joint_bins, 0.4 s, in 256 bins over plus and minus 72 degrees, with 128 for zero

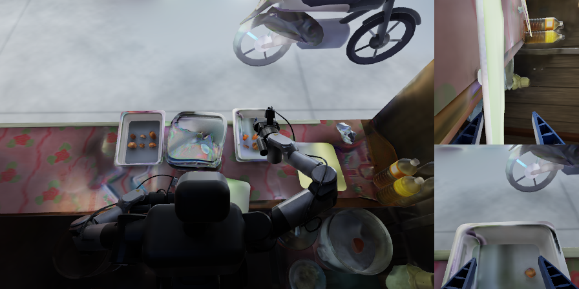R joints -90 -89 98 -108 -21 34 4, 583 -330 240, 88 0 -48, 1 -100 0, 60. L joints -10 57 -49 -105 -33 -41 -56, 216 21 70, 10 -98 -19, -3 -19 98, 46. Camera -139 -49 1292, 48 -3 -88, -3 -100 2

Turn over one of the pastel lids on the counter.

128 128 128 128 128 128 128 150 128 128 128 128 128 128 128 0
